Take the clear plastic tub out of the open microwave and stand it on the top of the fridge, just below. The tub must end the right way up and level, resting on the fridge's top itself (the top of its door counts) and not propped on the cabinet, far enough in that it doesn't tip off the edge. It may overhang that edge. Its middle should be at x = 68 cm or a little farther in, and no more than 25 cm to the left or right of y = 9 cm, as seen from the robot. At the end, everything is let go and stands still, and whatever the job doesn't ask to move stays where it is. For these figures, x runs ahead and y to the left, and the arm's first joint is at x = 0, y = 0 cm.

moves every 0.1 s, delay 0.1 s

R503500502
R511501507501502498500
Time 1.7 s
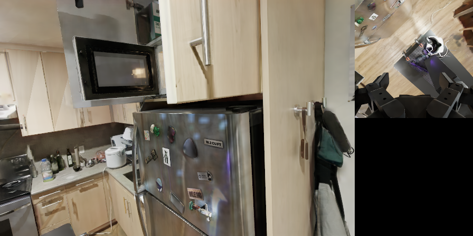C507 R433426379496600500495500400085

R524501515502504496500
R539503526504507494500
R555505539506509491500
R569507552508512489500
R580511564510514488500
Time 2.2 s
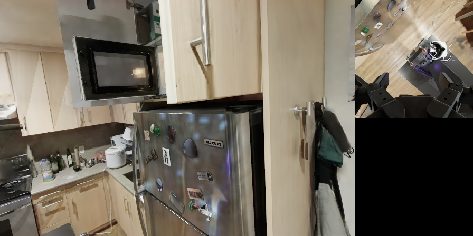C507 R443427385503600503489504401085

R588514576513516486500
R592519588515517486500
R593524598518518486500
R570521578514513490500
R567525584516514490500
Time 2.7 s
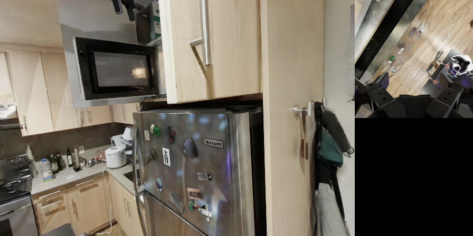C507 R468431406517597514475518405085

R564530589518514491500
R564536600521515491500
R561543609523515491500
R544535586519511494500
R537538586519510495500
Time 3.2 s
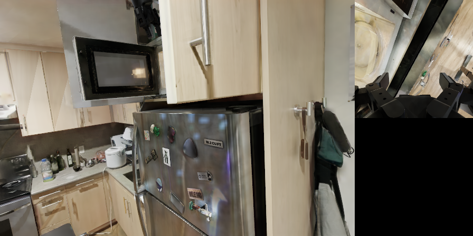C507 R488440434531591529464539415085

R529540584520510496500
R524544587521510497500
R518546586522509498500
R512546580521508498500
R506542569518506499500
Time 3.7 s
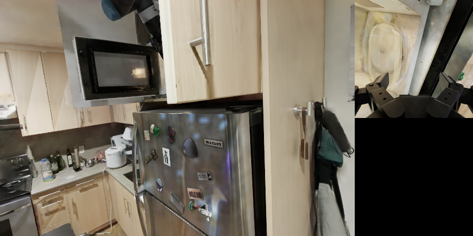C507 R499453462539580545458559432085

R502536556515505500500
R499527540511503500500
R498518526507502501500
R498512515504501501500
R498508508
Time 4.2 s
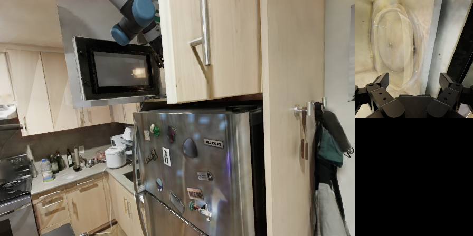C507 R500461475542573553455568442085

R498505504
R498504503
R498503502
R498503501
R499502501
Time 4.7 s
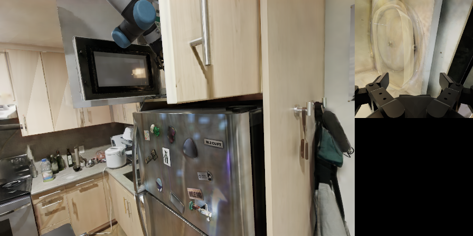C507 R500461476542573554455568442085

hold
hold
hold
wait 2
R505502502500500500460
R510505505500500499460
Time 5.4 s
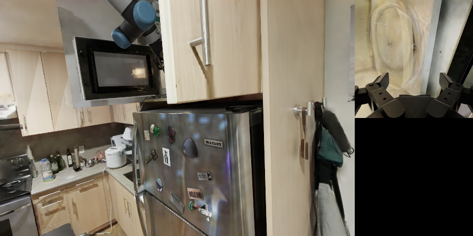C507 R499462477541573554455568442085

R514507507500501499460
R517509509
R519509510500501500461
R520509510500501500476
R521510510500501500487
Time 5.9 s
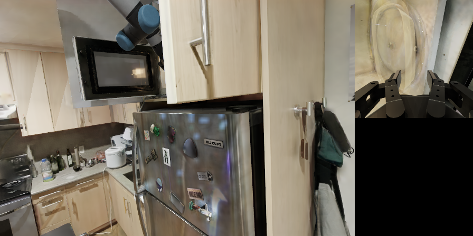C507 R504464479542573554455568443045

R519509509500501500487
R517511509
R515513509
R514515509
R513517510
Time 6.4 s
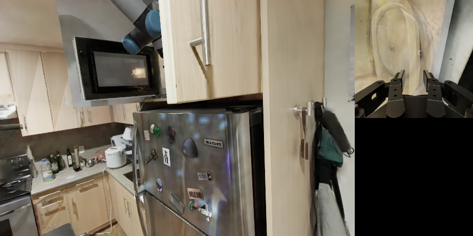C507 R508467482542573554455568443032

R512516510
R510515510
R509514509
R507511507
R506509506
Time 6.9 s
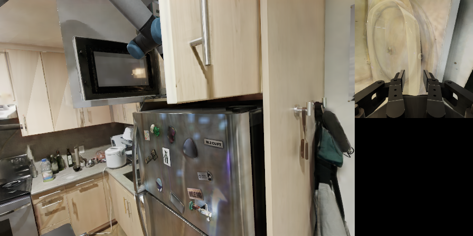C507 R511472485542573554454568443032

R504506504499500500468
R503505503499500500468
R502503502499500500468
R501502501
R501501500500501499482
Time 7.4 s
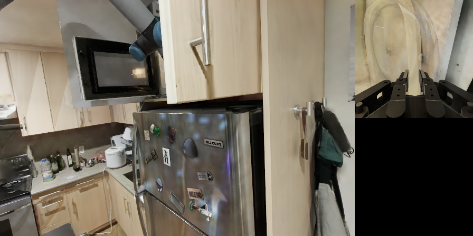C507 R512473487542573553454568442010

R501501500500501499490
R498496497500501499491
R495491494500500500491
R492487491500500500491
R490482490
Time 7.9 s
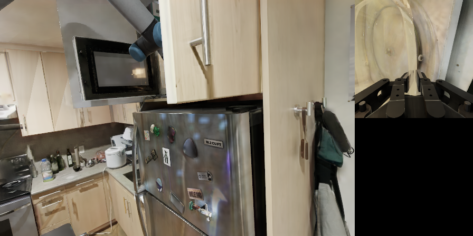C507 R512473486543573553455568443009

R489480488
R489480488
R492484490
R495488493
R498491495
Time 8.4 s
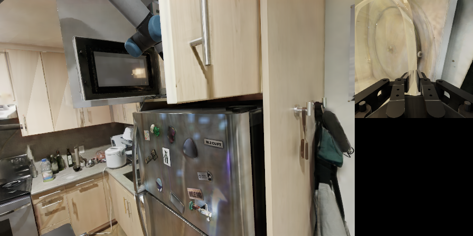C507 R509469484543573553455568442009

R499494496
R500495497
R500496497
R500496497
R500497498
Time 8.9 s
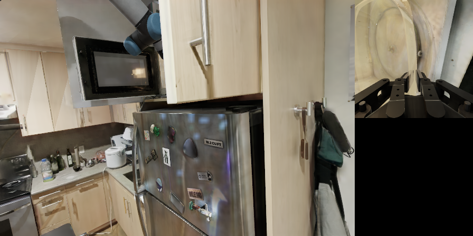C507 R509468483543573553455568443009

R500498499
hold
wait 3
R495502496499501501491
R481503485498504503491
R461506467496508505491
